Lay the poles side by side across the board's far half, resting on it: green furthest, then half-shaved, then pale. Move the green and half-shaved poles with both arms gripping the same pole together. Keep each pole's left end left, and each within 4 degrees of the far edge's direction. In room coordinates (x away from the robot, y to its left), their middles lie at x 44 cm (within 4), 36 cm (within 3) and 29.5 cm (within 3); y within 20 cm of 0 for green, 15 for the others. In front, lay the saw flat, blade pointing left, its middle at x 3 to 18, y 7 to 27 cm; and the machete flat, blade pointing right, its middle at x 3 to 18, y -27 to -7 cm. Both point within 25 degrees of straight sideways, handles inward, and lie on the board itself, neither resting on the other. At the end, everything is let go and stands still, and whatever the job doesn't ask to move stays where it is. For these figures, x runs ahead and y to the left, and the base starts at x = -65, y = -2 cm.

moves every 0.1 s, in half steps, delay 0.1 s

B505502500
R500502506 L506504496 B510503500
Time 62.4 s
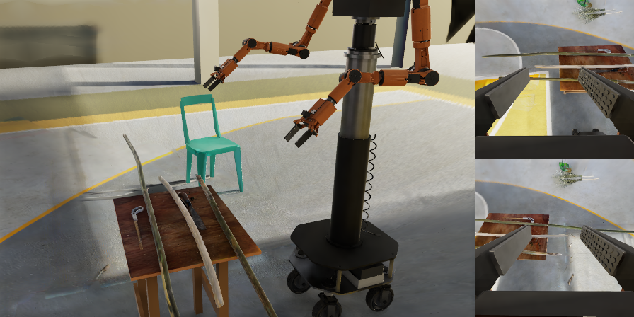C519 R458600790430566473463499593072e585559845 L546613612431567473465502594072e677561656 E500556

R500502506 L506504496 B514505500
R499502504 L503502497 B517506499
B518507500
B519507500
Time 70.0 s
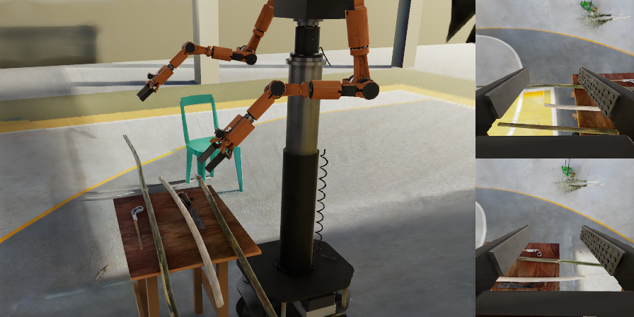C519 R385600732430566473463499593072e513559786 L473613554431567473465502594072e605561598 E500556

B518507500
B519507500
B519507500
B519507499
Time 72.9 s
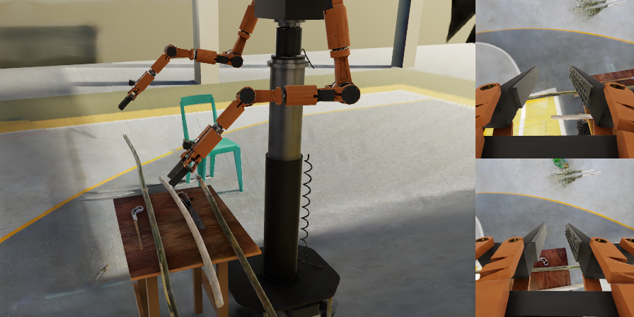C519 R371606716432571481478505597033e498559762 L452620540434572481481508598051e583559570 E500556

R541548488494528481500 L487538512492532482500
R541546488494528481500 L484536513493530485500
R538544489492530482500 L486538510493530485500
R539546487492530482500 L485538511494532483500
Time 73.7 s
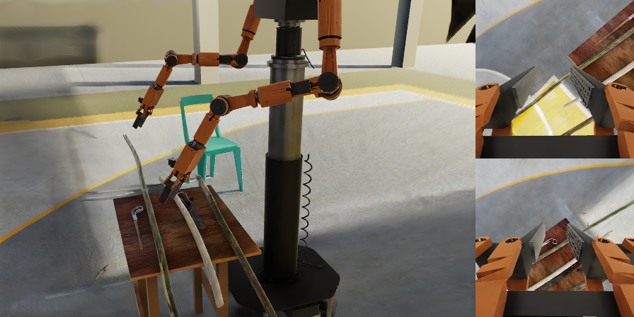C519 R389628712451587501527515595034e502556738 L446638548452588501533517593051e562547546 E500556

R538546489495528481500e480492486 L484536515494532483500
R538546489494530483500e477494493 L482534514494530483500
R541546488494528483500 L482536514494530483500
R538544489492528482500 L482536514493530485500
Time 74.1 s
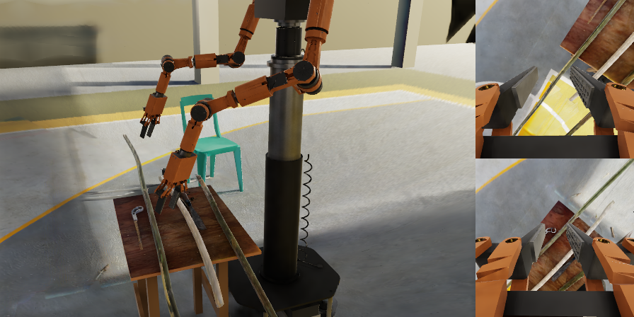C519 R397638710464593506550514586034e499553733 L445647549466594506557516580051e544540545 E500556

R538544489492530482500 L481536516493530485500
R538546489495528481500 L481536516494530483500
R538544489494528483500e473512498 L480532520496530483500
R538542491494530483500e480534501 L477532521496528483500
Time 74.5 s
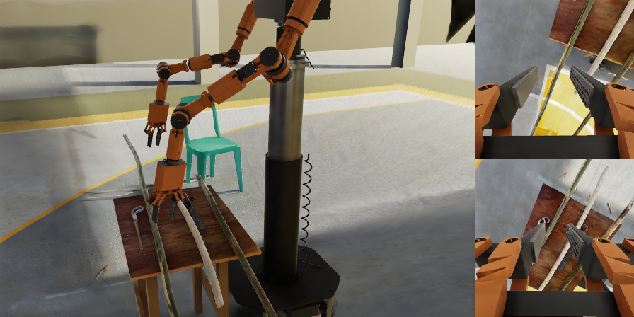C519 R406648707479598507570510571034e494552730 L442656551481598507577510562051e523533555 E500556

R538550489493528480500 L483534521488528491500
R521530495495516490500 L483518517496516494500
R503508497 L492512505504504491500
R519526496497514492500 L496524505497514492500
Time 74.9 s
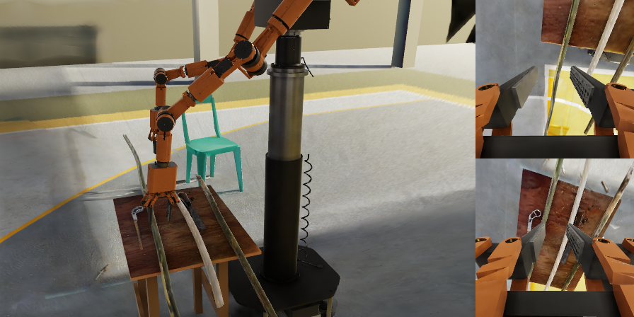C519 R412654706490599506581505558034e491559729 L439661556489599506587507549051e507531567 E500556

R517524496497512492500e493556506 L490522505497514490500
R522530493497516490500e490556509 L495526509494518493500
R520526493497512490500 L495520507497514492500
R503510499 L494512500502504490500
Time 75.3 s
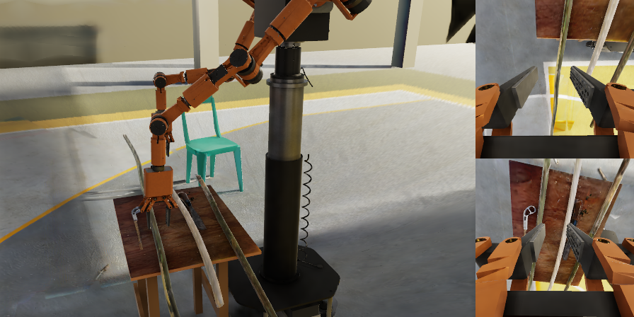C519 R417659705497600504587500550034e491569729 L438665556495600503592504539051e504537568 E500556

R517524494497514492500 L493522506496514494500
R519526494498514493500 L493520506496512494500
R504510500e497558507 L495512502502504490500
R517524494497512492500e494558511 L493522506498514495500
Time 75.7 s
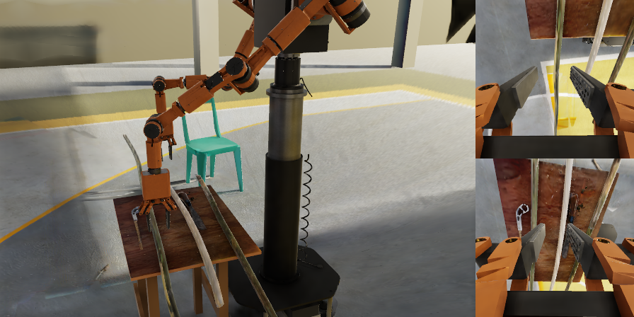C519 R420662704502600503590497544034e490578728 L437668558500600502595499533051e501543569 E500556

R517526496497512492500 L491520507498514495500
R504510500 L495512502502504490500
R517526494 L489524506500500494500
R536548490499500502500 L482542513
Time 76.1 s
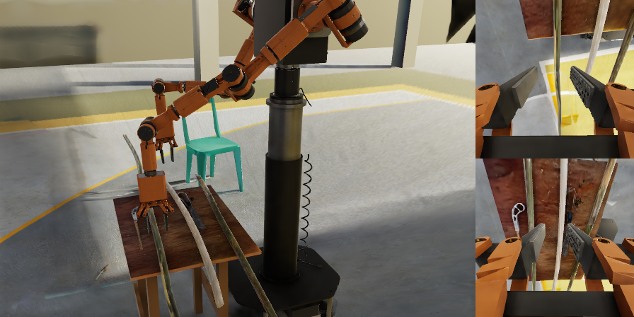C519 R421665704505600502592495539034e490589729 L436670558503600501596497527051e499549570 E500556

R543556489e541574516 L483550517501500498500
R545558489499500502500e536574522 L485548518499500502500
R526534495 L488532508501500496500
R526534495 L488532508
